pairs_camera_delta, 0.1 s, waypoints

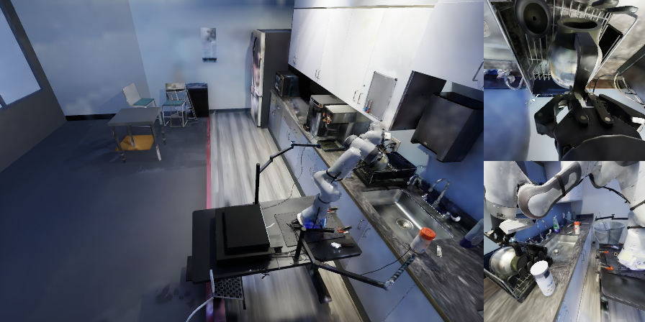R 1215 -93 1951, 53 56 63, -25 -61 75, 26. Camera 1280, 0 -83 -56

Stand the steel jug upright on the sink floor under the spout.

position x=-2 y=-4 z=-5 rotation rx=-0.1 ry=-0.3 rz=-0.2 grip=-26
